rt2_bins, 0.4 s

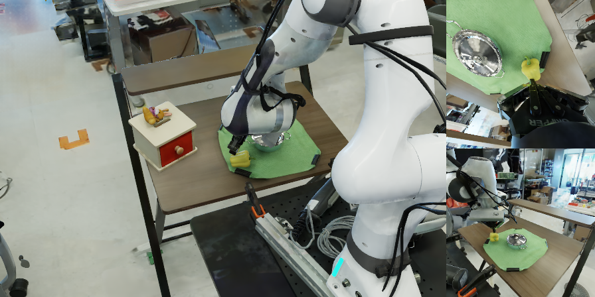R 523 125 49, 21 19 -96, -73 68 -2, 0. Camera -466 493 1044, 69 -23 -68, -32 -95 0

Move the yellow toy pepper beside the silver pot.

0 128 128 128 127 128 128 140
